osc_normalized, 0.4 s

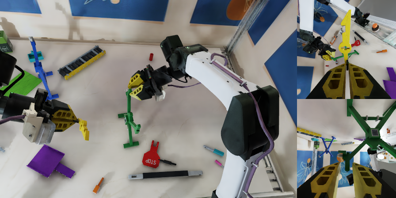R 366 -40 167, -14 85 -50, -99 -17 0, 25. L 218 113 256, 0 -86 -51, -71 36 -61, 3. Camera -1 -2 699, 53 -14 -84, -8 -99 12

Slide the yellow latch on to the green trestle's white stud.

[-0.031, -0.056, 0.016, -0.017, 0.016, 0.023, 0.28, 0.000, 0.000, 0.000, 0.000, 0.000, 0.000, 1.00]
